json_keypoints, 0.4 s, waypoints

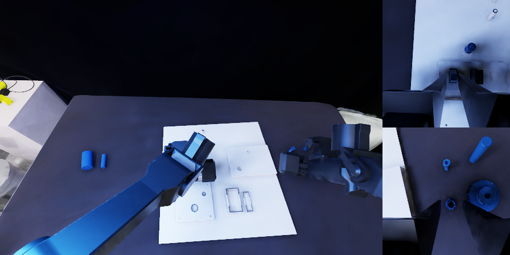R 370 -325 42, 39 -8 -92, -20 -98 0, 35. L 360 56 32, 40 3 -92, 7 -100 0, 17. Camera 186 22 548, 55 2 -84, 1 -100 -1
{"right": {"points": [322.8, -314.8, 151.4, 375.4, -297.9, 41.4, 364.7, -351.4, 41.7]}, "left": {"points": [312.0, 52.1, 141.8, 361.5, 37.2, 31.9, 358.8, 74.2, 31.9]}}

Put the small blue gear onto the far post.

{"right": {"points": [322.7, -314.8, 151.5, 375.4, -298.1, 41.6, 364.7, -351.4, 41.8]}, "left": {"points": [316.9, 75.1, 179.5, 365.6, 50.9, 69.1, 361.1, 105.4, 68.7]}}
